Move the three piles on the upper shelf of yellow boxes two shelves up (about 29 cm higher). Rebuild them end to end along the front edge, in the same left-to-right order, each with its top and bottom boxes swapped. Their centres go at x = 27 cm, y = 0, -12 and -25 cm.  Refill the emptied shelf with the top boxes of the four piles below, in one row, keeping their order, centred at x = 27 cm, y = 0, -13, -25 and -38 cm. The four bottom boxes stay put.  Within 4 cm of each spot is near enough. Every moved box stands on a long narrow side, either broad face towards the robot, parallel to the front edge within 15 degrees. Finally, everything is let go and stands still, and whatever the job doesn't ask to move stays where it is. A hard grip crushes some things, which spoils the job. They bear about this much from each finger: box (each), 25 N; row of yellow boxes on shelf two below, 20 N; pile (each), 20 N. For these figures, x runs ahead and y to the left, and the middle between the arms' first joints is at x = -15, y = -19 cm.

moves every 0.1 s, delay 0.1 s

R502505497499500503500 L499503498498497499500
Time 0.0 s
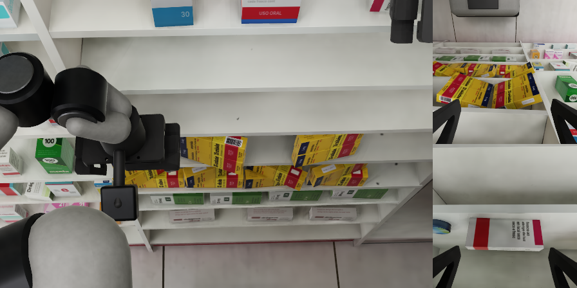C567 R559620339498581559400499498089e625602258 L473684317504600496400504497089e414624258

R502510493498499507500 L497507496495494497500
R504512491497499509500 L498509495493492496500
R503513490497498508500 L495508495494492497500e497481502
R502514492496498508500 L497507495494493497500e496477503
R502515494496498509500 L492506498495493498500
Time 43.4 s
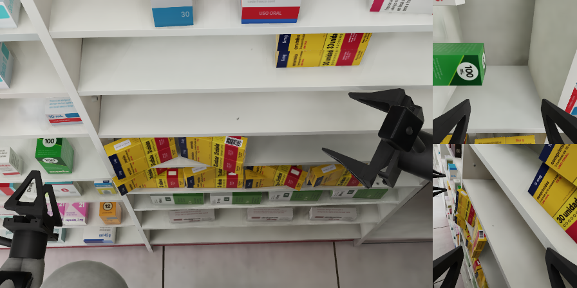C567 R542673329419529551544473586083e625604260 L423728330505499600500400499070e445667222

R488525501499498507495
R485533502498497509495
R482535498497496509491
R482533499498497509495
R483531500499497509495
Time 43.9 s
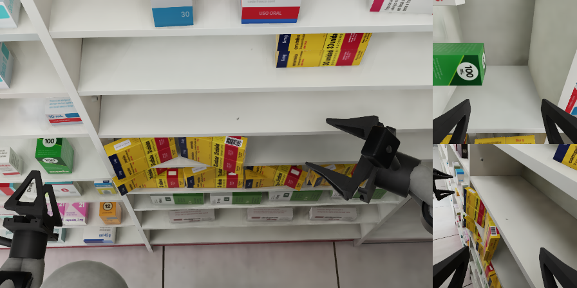C567 R537688330414522547544481588068e622622261 L423728330505499600500400499070e445667222

R483533499498497509491
R483534500498497509495
R482532501498497509494
R483532501498497509491
R484529500498497509495e471542493
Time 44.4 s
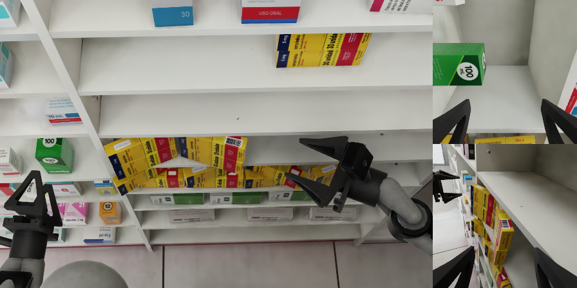C567 R530705331410512541540490591056e613643261 L423728330505499600500400499070e445667222

R485526500498498508493e472537493
R487519498499499507495
R488514501499499505491
R491510505500499504494
R492507506500499504500
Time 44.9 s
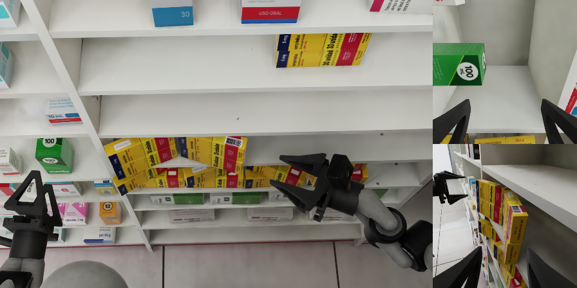C567 R525717330408505538538498593042e602658259 L423728330505499600500400499070e445667222

R493504506500500503500
R494504504500500502500
R495504503501499502500
R496504503
R495503504500500502500
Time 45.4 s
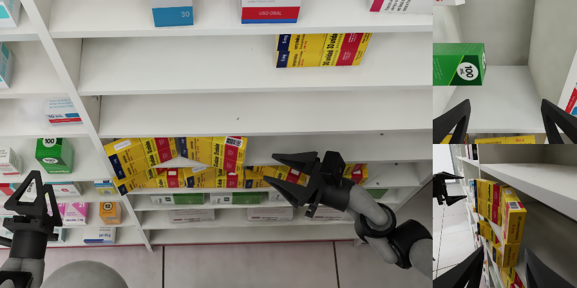C567 R523720333407502537537499593040e596662261 L423728330505499600500400499070e445667222

R496502503
R498500502
hold
hold
hold
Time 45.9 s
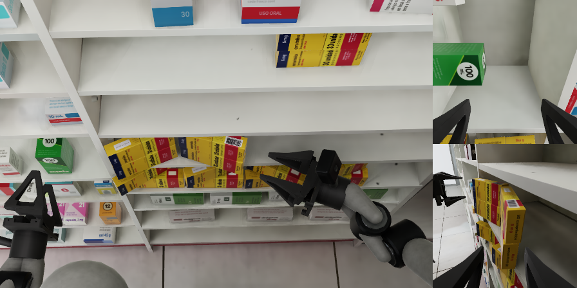C567 R521722334407501537537500593040e593664262 L423728330505499600500400499070e445667222

hold
hold
hold
R492499510
R485499521
R479498520
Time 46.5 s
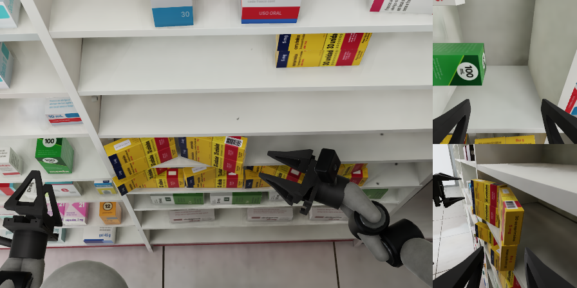C567 R520722336407500538538500593040e592664262 L423728330505499600500400499070e445667222

R479497516
R480501509
R482503508
R482502508
R482501509
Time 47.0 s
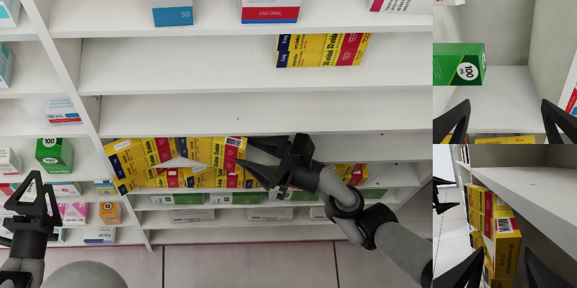C567 R510721341407499536536500593040e585667267 L423728330505499600500400499070e445667222

R489500507500500500495
R496500504500500500495
R501501501500500499491
R501502500500500499494
R501502501500500499491e499502497
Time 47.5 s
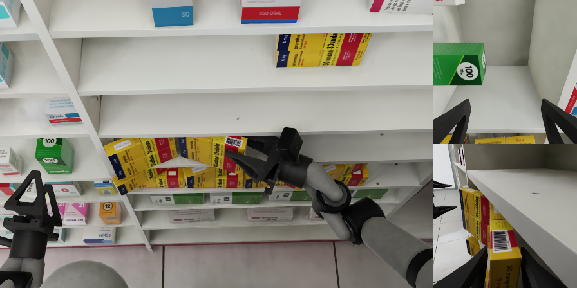C567 R506720343407498537537500593031e582667268 L423728330505499600500400499070e445667222

R501502501500500499494
R500501497500500500493
R497502490
R498500493500499500491
R499499497500500500491
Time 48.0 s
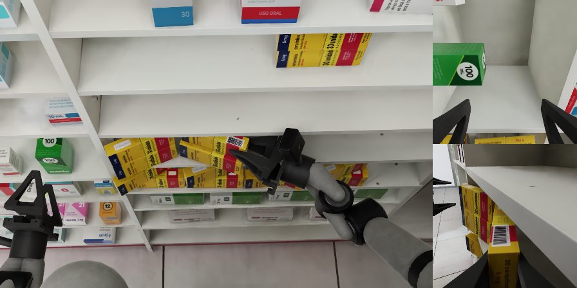C567 R507721343407499537537500593019e582668267 L423728330505499600500400499070e445667222

R500499500500500500492
R499499500500500500493
R499499500500500500495
R499499500500500500495
R501495497502500504505
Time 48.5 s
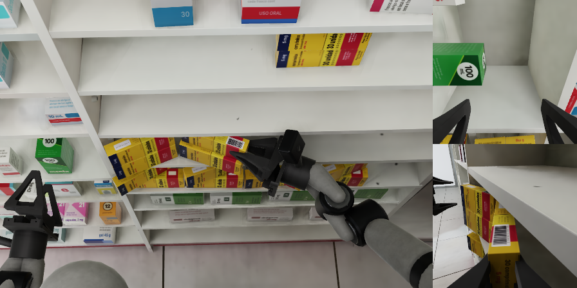C567 R507721343407500537537500593016e583668267 L423728330505499600500400499070e445667222

R503492493503500507500
R508493484502501506500
R511498476501501503500
R516499468
R516496467
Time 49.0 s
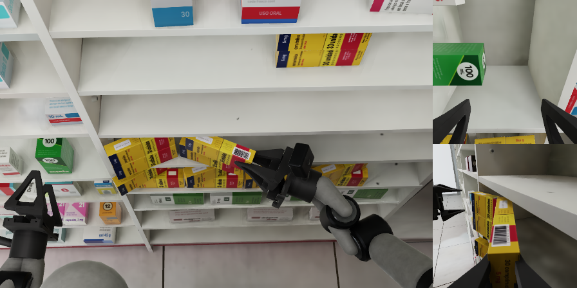C567 R510719335407493536537500593016e585668262 L423728330505499600500400499070e445667222

R512495478
R509483486500500500500
R506468490500500499500
R503454495500499499500e537475490
R507452501500499497500e536471494
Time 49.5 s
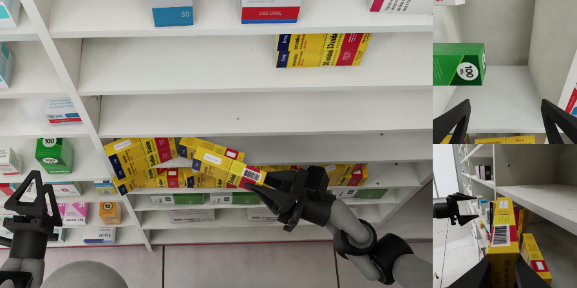C567 R513710325407492536536501593016e598662256 L423728330505499600500400499070e445667222

R504449502500499498500
R503450501500499497500
R502449501499499497500
R502447502500499497500
R502447502500499498500e522464505
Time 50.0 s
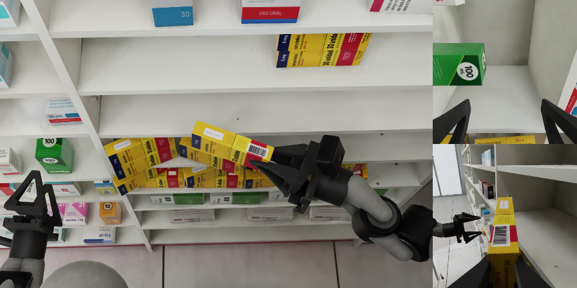C567 R514684325406496534534500594016e613646257 L423728330505499600500400499070e445667222

R502448502500498498500e519463505
R502451504500499498500
R501453507500499497500
R500471504
R501490502
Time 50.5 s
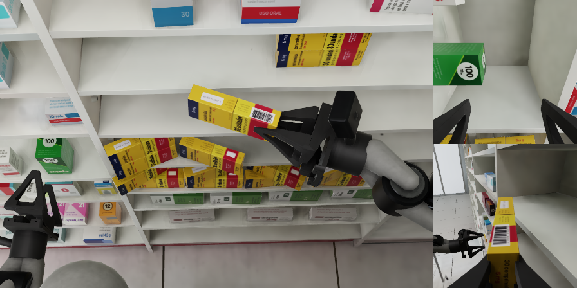C567 R514660326405499532532499595016e621630260 L423728330505499600500400499070e445667222

R501502501
hold
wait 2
R497503514499507499500
R494504524499512499500
R492501524500511500500
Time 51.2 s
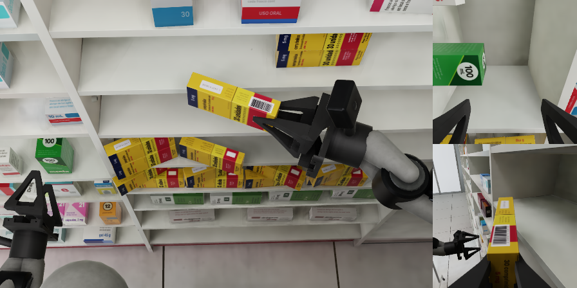C567 R513659330407500537537500593016e621629261 L423728330505499600500400499070e445667222

R495500514501506500500
R496502512501505500500
R496502513500506500500e494504510
R496501513500506500500e494502511
R497497512502504499500
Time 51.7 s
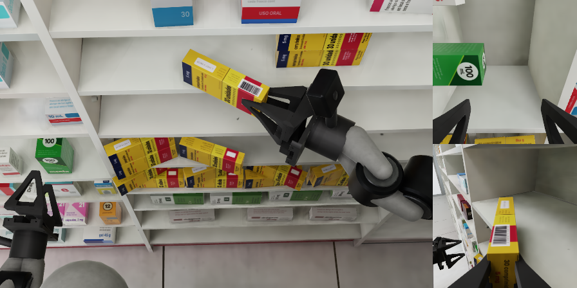C567 R510661336413501548548502587016e618636263 L423728330505499600500400499070e445667222

R498498512502504499500
R498500508501503499500
R499502506
R500505504501501500500
R500506503
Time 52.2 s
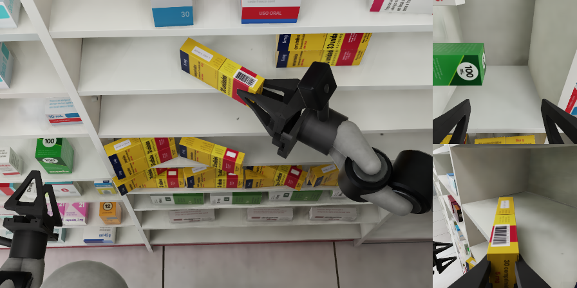C567 R509662340415501553553501585016e616637265 L423728330505499600500400499070e445667222

R500504503e498499504
R501503502e500497504
R502503501500501499525
R502501502501501499525
R501501501501501499517
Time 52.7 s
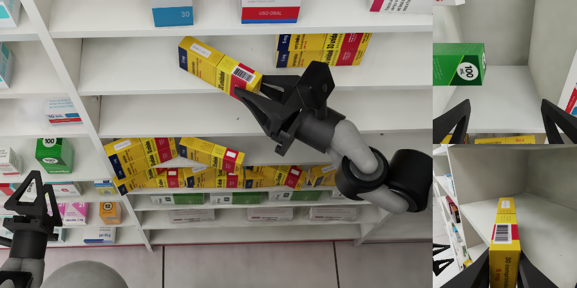C567 R509662341415500553553501585030e615638266 L423728330505499600500400499070e445667222

hold
hold
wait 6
R511500492
R522500483
R523508477499499500500
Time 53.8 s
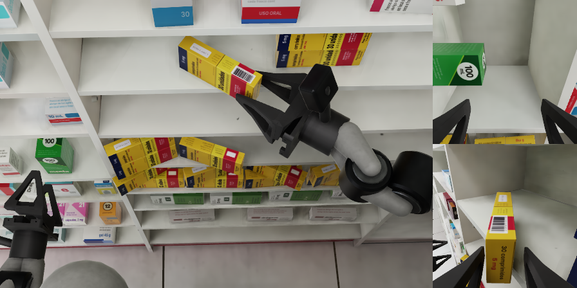C567 R512664340416502554554499584039e616636265 L423728330505499600500400499070e445667222

R515511476
R508524483499497501500
R504532490500496500500
R502535495500497500500
R500531497500497501500
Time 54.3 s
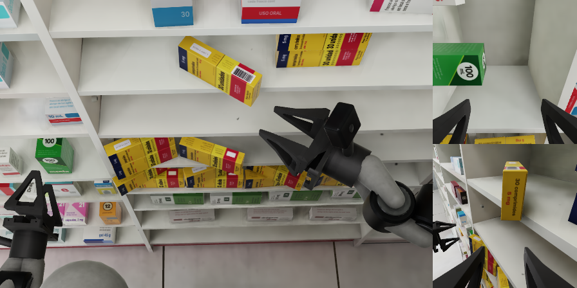C567 R519675332414504552552499586039e619634260 L423728330505499600500400499070e445667222

R499530498500496501500
R501534499500496500500
R500520499
R499519500
R500525500501497501500
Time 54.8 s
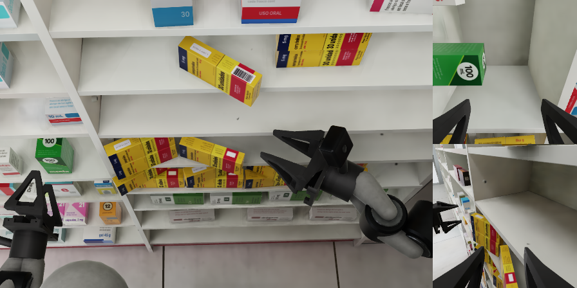C567 R520691331412505548548500588039e614644259 L423728330505499600500400499070e445667222

R502535500500497500500
R499522497e488518493
R498519499501498502500e487519492
R499526499501496501500
R501535499500497500500
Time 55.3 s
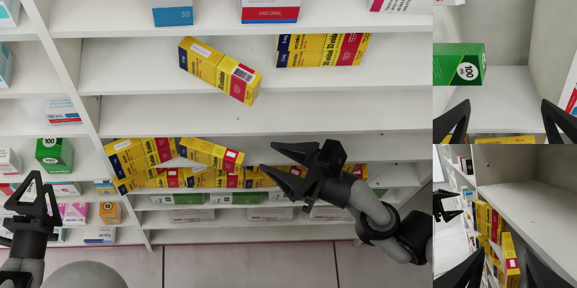C567 R520705331410505544544500590039e608653257 L423728330505499600500400499070e445667222

R499521498
R498519500501498501500
R499522501502497501500
R502528501500498500500
R499520499500497501500
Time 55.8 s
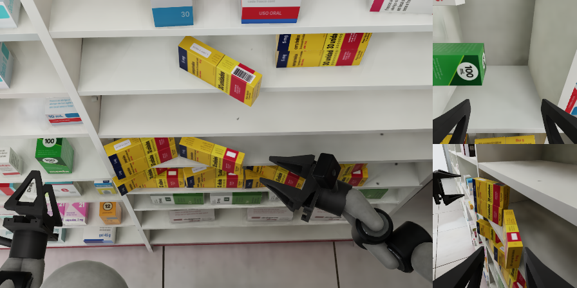C567 R522720331409507541541500591039e600661257 L423728330505499600500400499070e445667222

R497509499e487511497
R497505504e487510498
R497508505
R495509504
R497506504501499501500
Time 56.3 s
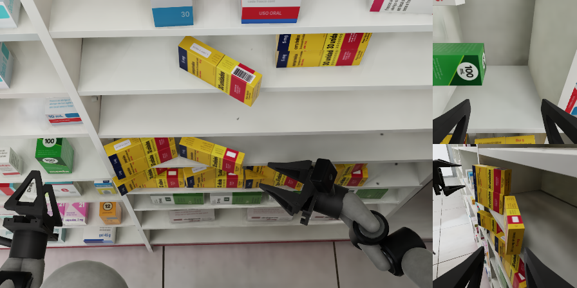C567 R521727331408507539539501592039e593666257 L423728330505499600500400499070e445667222

R498503505
R498503504
R498503504501499500500
R498503505
R499500505
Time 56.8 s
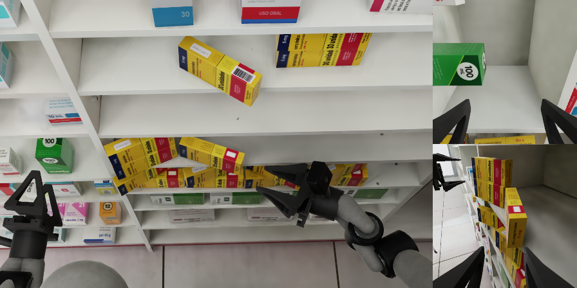C567 R520732332408508538538502593039e588668258 L423728330505499600500400499070e445667222

R499497504
R499497502
R500497502
R501497502
R500497502
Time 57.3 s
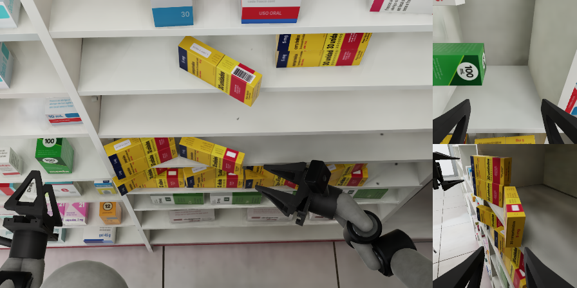C567 R520732333408508537538501593039e587669259 L423728330505499600500400499070e445667222

R500498501
hold
hold
R494498511
R487496521
R482495521
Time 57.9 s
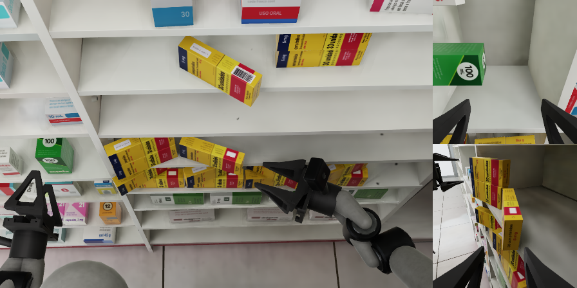C567 R519731335408507537538500593039e586669260 L423728330505499600500400499070e445667222

R481497515
R483503508
R483504506
R483503507
R482502507
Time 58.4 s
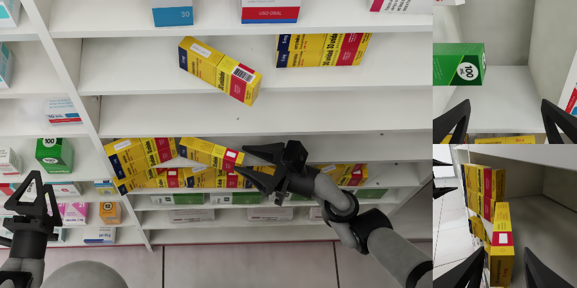C567 R510729341407506536536499593039e580670265 L423728330505499600500400499070e445667222

R489502505499500500495
R497502504500500500495
R502503502500500499491
R502503500499500499493
R501502499499500500491
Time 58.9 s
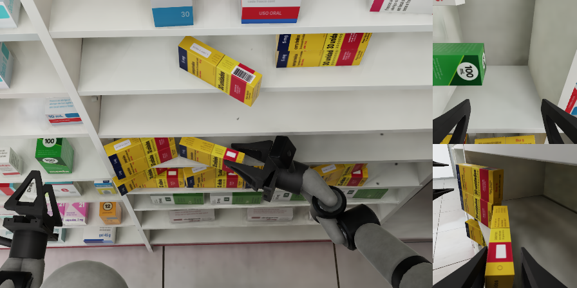C567 R506730343407506537537500593030e576670267 L423728330505499600500400499070e445667222

R501501500499500500494
R500501498500500500495
R500500497
R500501498499500500491
R501502498499500499495
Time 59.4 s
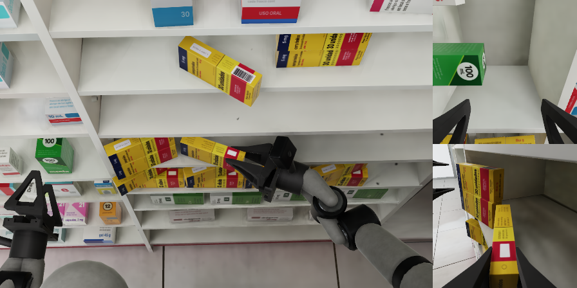C567 R506730342407506537537500593020e576670267 L423728330505499600500400499070e445667222

R500501499500500500491
R500501500500500500492
R500501500499500500495
R500500500500500500495
R502497496500500500505
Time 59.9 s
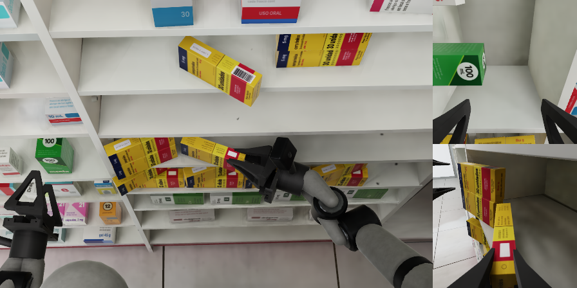C567 R506730342407506536537500593016e577670266 L423728330505499600500400499070e445667222

R503493493
R509493484e519500479
R513498475e520500474
R515501465
R518499464
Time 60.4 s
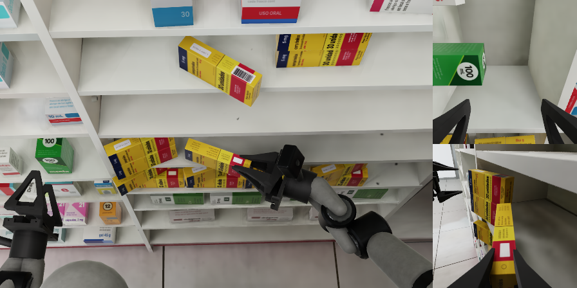C567 R509727336407506536536499593016e584669260 L423728330505499600500400499070e445667222

R511497476
R507483486
R504465491
R502450494
R506451499500499499500
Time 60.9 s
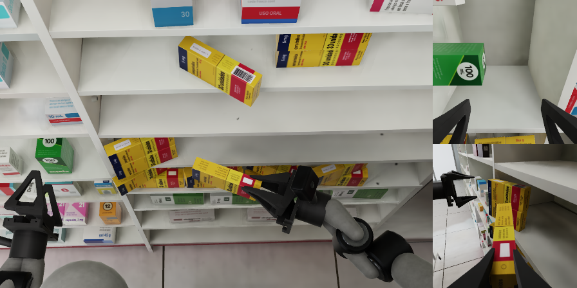C567 R513717325407505536536500593016e597663252 L423728330505499600500400499070e445667222

R505448501
R502446501e529471498
R502447500500499499500e526471498
R502447500
R503450498499499499500
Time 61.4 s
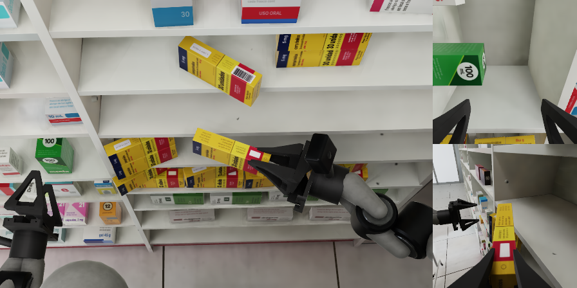C567 R514690326407505535535499594016e612649253 L423728330505499600500400499070e445667222

R502448500
R501445501501498499500
R501446499
R501447499
R501448500
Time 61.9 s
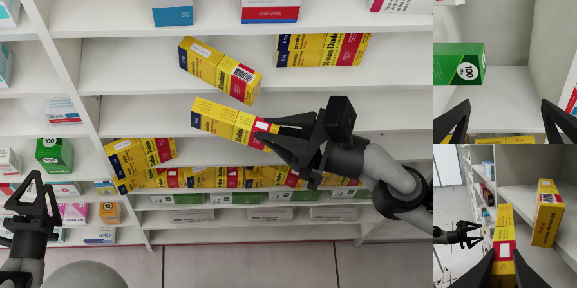C567 R514664326406505534534500594016e622630258 L423728330505499600500400499070e445667222

R501449502500499499500
R500451504e503443514
R501470504
R502484506503499499500
R501498502
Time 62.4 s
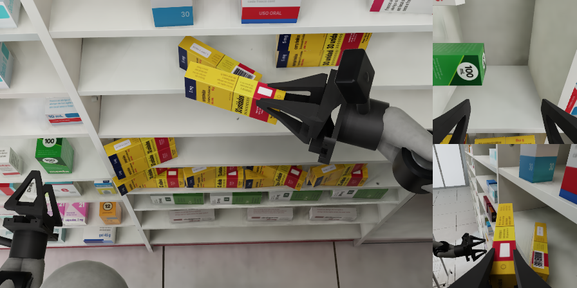C567 R513643326405506532532499595016e625609263 L423728330505499600500400499070e445667222

hold
R501502501
R501502501
hold
hold
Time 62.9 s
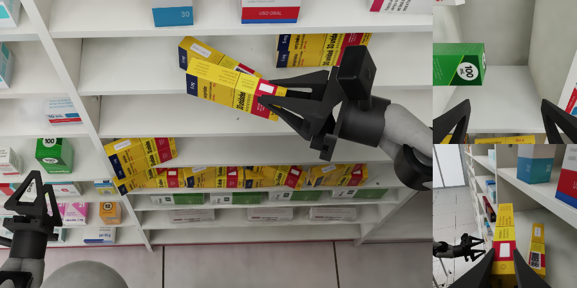C567 R514643327405507532532499595016e624610263 L423728330505499600500400499070e445667222

hold
R496501513500508499500
R492501527499516499500
R488499532500519500500
R487498529500517501500
R491502521501512500500e488516517
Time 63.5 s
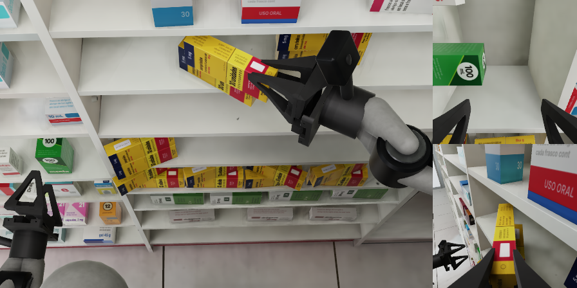C567 R511644336414508550550501586016e622618266 L423728330505499600500400499070e445667222

R495505513501507500500e491505514
R499501508502504499500
R501499505
R500499501501501500525
R500500500501500500525
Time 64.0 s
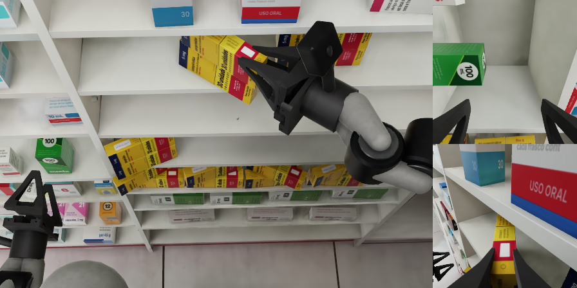C567 R509645341419508558558500581020e619622271 L423728330505499600500400499070e445667222

R500500500500500500516
hold
hold
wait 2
R510500492
R520500485
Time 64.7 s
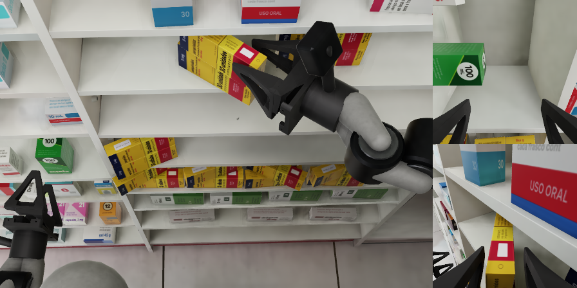C567 R510645341419508558558500581039e619621270 L423728330505499600500400499070e445667222

R520506479500500497506
R512507476502499496506
R503515475502498492516e501483495
R496521476503498489513e498490501
R490519480505498488517
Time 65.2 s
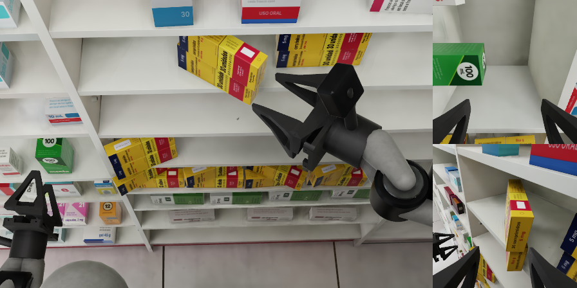C567 R515651329419514557557495582052e622614265 L423728330505499600500400499070e445667222

R487520484505499489511
R482520481503499490515
R480519482502499491510
R480513493502499493513
R479508503502499494509
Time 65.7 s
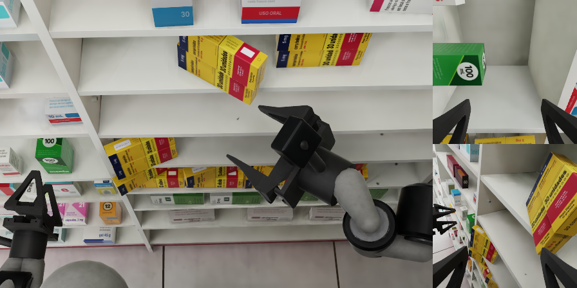C567 R509662321422525557553478582075e620620267 L423728330505499600500400499070e445667222

R479506509503499494512
R479507509503499494508
R490505510502499496505
R501500511
R507501511
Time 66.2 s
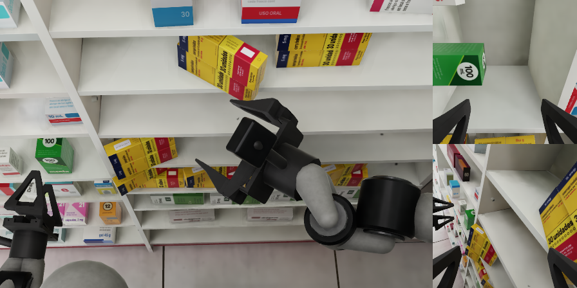C567 R500665324423530557549471582087e614630272 L423728330505499600500400499070e445667222

R508503511
R507501511
R508501511
R508501510
R508501511
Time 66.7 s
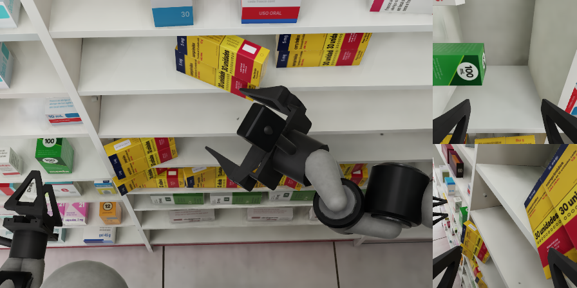C567 R504666329423530557549471582087e615628272 L423728330505499600500400499070e445667222

R507501511
R507502511
R506502511
R506502512
R505501512
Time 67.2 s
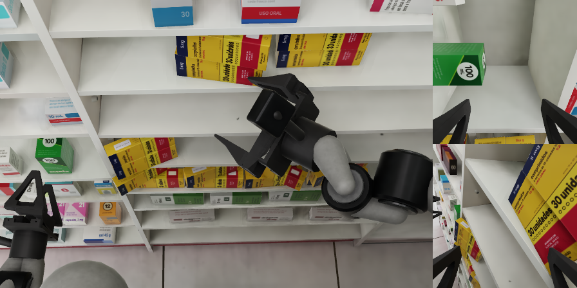C567 R507667334424531557549471582087e616627272 L423728330505499600500400499070e445667222

R504500512
R502500511
R501500510
R500499508
R501499508
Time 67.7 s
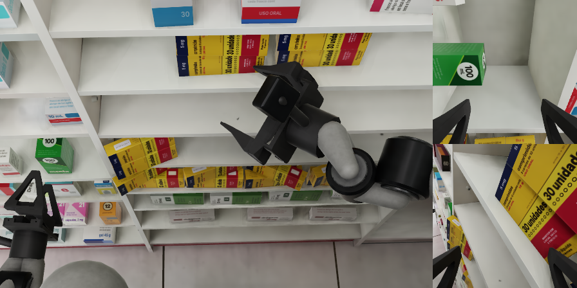C567 R508668339424531557549471582087e616627273 L423728330505499600500400499070e445667222

R501499509
R501499509
R500499506
R499498503
R499498501
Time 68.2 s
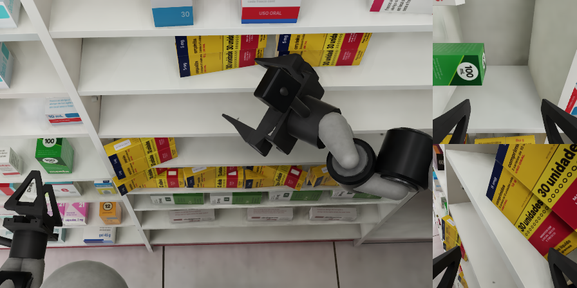C567 R509668342424531557549471582087e615627274 L423728330505499600500400499070e445667222

R500498501
hold
R500499501
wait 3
R500500486
R500500471
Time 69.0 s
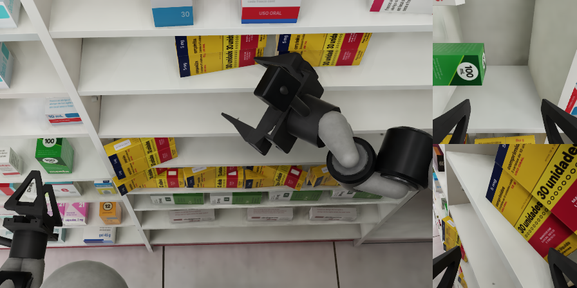C567 R509668342424531557549471582087e615627274 L423728330505499600500400499070e445667222

R499500465
R494508469500500502500
R492519473500499503500
R493517480499499503500
R492522492499500504500
